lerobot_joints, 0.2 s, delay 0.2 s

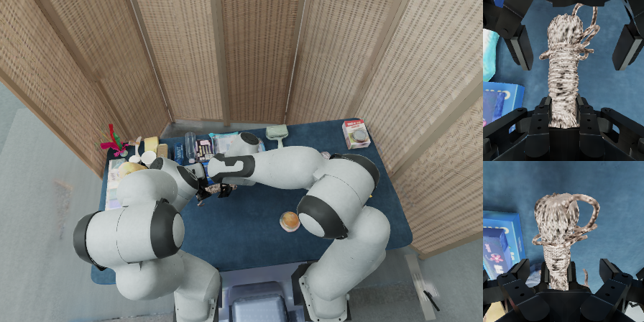R joints 31 10 12 -134 44 149 36, 364 162 154, -13 43 -90, -97 -26 2, 85. L joints -25 -12 26 -165 -45 153 71, 360 209 123, 11 -41 -91, -96 -26 0, 25. Camera -147 45 1253, 50 1 -87, -3 -100 -3
{"right_j1.pos": 31.1, "right_j2.pos": 9.7, "right_j3.pos": 12.5, "right_j4.pos": -134.4, "right_j5.pos": 44.3, "right_j6.pos": 148.7, "right_j7.pos": 36.3, "right_grip.pos": 100, "left_j1.pos": -24.9, "left_j2.pos": -12.2, "left_j3.pos": 26.4, "left_j4.pos": -164.6, "left_j5.pos": -44.8, "left_j6.pos": 153.1, "left_j7.pos": 71.4, "left_grip.pos": 30}

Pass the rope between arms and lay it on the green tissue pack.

{"right_j1.pos": 23.5, "right_j2.pos": 2.7, "right_j3.pos": 7.3, "right_j4.pos": -138.4, "right_j5.pos": 48.5, "right_j6.pos": 134.6, "right_j7.pos": 33.0, "right_grip.pos": 100, "left_j1.pos": -17.8, "left_j2.pos": -9.6, "left_j3.pos": 32.5, "left_j4.pos": -160.5, "left_j5.pos": -37.5, "left_j6.pos": 146.5, "left_j7.pos": 78.0, "left_grip.pos": 0}
